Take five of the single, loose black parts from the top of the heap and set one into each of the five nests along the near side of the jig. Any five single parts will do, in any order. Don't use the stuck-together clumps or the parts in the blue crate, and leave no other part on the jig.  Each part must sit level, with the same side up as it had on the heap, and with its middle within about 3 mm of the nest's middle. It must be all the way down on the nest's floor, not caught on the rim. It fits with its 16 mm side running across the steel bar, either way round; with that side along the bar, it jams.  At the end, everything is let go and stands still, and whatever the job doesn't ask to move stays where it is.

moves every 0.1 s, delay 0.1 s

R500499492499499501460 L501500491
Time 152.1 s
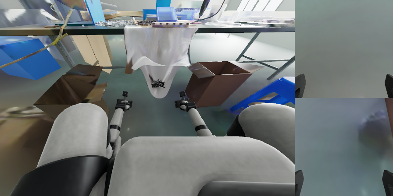C546 R582655387513566574598479501089e573603269 L444655388489566574598519498089e453603270

R499499484498498501460 L502499483500501499500
R497497464496495502460 L505499461500501497500
R495496447493492503466 L507500444500501496500
R493487435491490504483 L513501429499502495500
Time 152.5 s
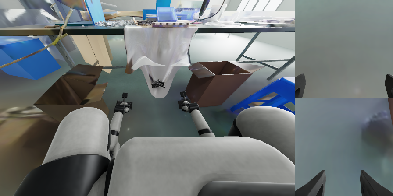C546 R580651380507567574598482507033e576604262 L447653379492565576599515497089e453606260

R492479431490489504495 L518503422498503494500
R486469436490489505500 L524499426499503494500e509501427
R483468440490489505500 L528498432499503494500e512496433
R482466454491489504500 L529497447499503494500
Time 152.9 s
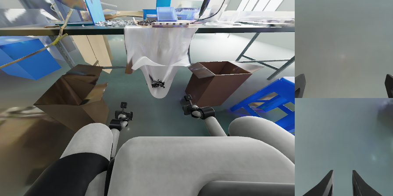C546 R575639355492575566597490523021e587602244 L454652351499565576600508494089e453608233

R484467463491490503500 L527495460500502495500
R489472477493493501500 L522494476501502496500
R496472485495495500500e561437516 L519493486501502497500
R499480493497496499500 L513496493
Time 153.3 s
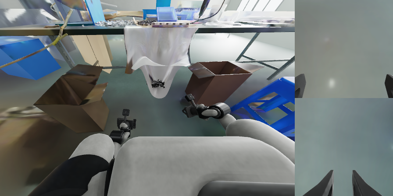C546 R567627342478580556594501535021e602590241 L462651336505565575600502492089e457606218

R503491497498498497500 L508495498501501498500
R501498498 L504498500
L503498500
L502497501
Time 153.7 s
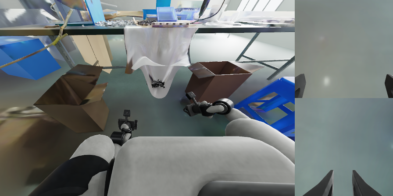C546 R567623341478582553593501538021e612579244 L465650335506565576600501491089e457605216

L503497501
L503497501
L502498501
hold
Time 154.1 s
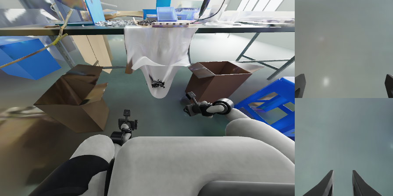C546 R567623341478582553593500538021e612579245 L465650335507565576600500491089e457605216

hold
hold
R500493500e501492500 L500492500e500493500
R500486500e501485500 L500485500e500486500
R500480500e500479500 L500479500e500480500
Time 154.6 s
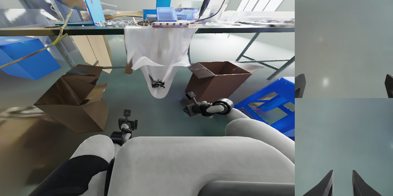C546 R567622341478582553593501538021e612578245 L465649335507565576600500491089e457604216

R501477500e500477500 L499478500e500478500
R501477500e500477500 L499478500e500477500
R501478500e500478499 L499478500e500478500
R500478500e499479499 L499479500e500478500
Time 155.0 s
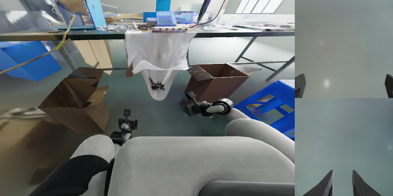C545 R573620346477582553592500540021e620576251 L471646339505564576600500493089e465602219

R500478500e499479499 L499479499e500478500
R501477500e500478499 L499478499e500477500
R501477500e500478499 L499478500e500477500
R501478500e499478499 L499478500e500478500
